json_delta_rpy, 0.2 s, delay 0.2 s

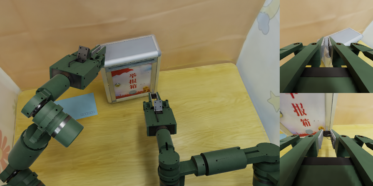R 524 -59 107, 85 -3 -53, -3 -100 0, 21. L 593 112 323, 79 -35 -50, -40 -91 0, 9. Camera 67 47 953, 49 -6 -87, -11 -99 0

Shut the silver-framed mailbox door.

{"right": {"position": {"x": 2.8, "y": -10.2, "z": -4.3}, "rotation": {"roll": 0.0, "pitch": 0.0, "yaw": -0.5}, "grip": 0.23}, "left": {"position": {"x": -0.1, "y": 0.7, "z": 2.0}, "grip": 0.10}}
